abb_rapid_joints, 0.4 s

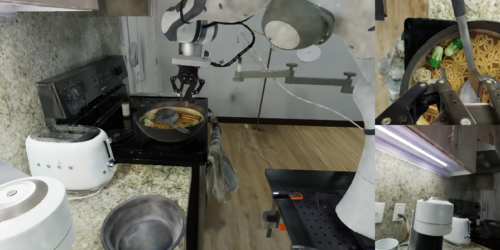R joints 16 47 -73 -97 53 106 18, 513 -401 200, 9 9 -99, 100 1 9, 36. Camera 462 489 491, 4 -91 -41, -100 -5 0
MoveAbsJ [15.9,46.8,-73.0,-97.4,52.7,105.5,18.1], vmax, fine, tool0;
g_MoveTo 36.3;

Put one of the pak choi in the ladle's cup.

MoveAbsJ [1.6,54.5,-66.6,-83.1,54.8,91.5,37.8], vmax, fine, tool0;
